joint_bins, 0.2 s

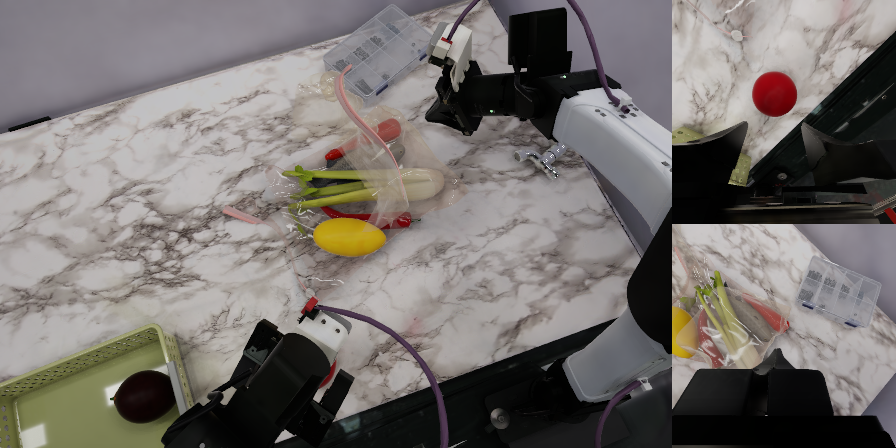R joints -9 107 79 -21 -40 -40, 471 -286 134, 59 56 -58, 70 -71 4, 0. L joints -60 79 52 -36 -3 -9, 152 57 94, 27 -35 -90, -78 -63 1, 88. Camera 143 -10 743, 31 -10 -95, -33 -94 -1

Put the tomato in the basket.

128 128 128 128 128 128 0 128 127 127 129 128 129 255
